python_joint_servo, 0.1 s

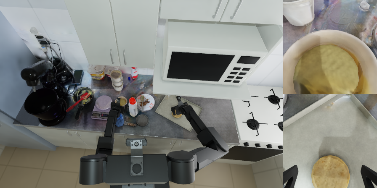R joints -31 49 43 -85 -57 -1 49, 505 -323 75, 53 21 -82, 35 -94 -1, 94. L joints 20 -3 -7 73 6 -9 -36, 575 142 36, 81 -22 -55, -26 -96 0, 93. Camera -117 -19 1274, 54 -1 -84, -3 -100 0
right.servo_j([-0.541, 0.858, 0.744, -1.477, -0.987, -0.017, 0.850])
right.gripper.move(0.094)
left.servo_j([0.347, -0.060, -0.124, 1.275, 0.107, -0.164, -0.624])
left.gripper.move(0.093)

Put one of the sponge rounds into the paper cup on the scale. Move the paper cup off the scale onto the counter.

left.servo_j([0.348, -0.060, -0.124, 1.277, 0.108, -0.164, -0.629])
left.gripper.move(0.100)
